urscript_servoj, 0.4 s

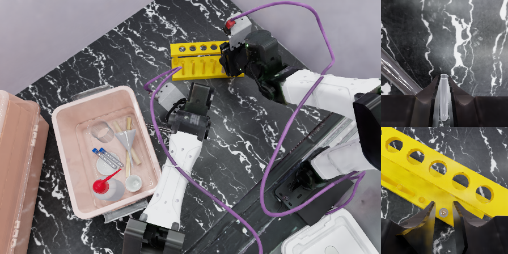R joints -8 89 39 20 1 0, 410 -360 90, 86 -13 -50, -14 -99 2, 23. L joints -56 147 130 -49 -15 -59, 337 -167 18, 44 -18 -88, 6 -97 23, 11. Camera 152 6 776, 23 -20 -95, -66 -76 1
servoj([-0.1329, 1.5508, 0.6814, 0.3517, 0.0140, -0.0019]) # right
rq_move(190) # right
servoj([-0.9810, 2.5733, 2.2744, -0.8494, -0.2688, -1.0346]) # left
rq_move(225) # left

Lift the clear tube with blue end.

servoj([-0.1114, 1.4016, 0.6550, 0.2356, 0.0387, 0.0163]) # right
rq_move(191) # right
servoj([-0.9650, 2.5589, 2.3850, -0.9562, -0.2330, -1.0442]) # left
rq_move(255) # left
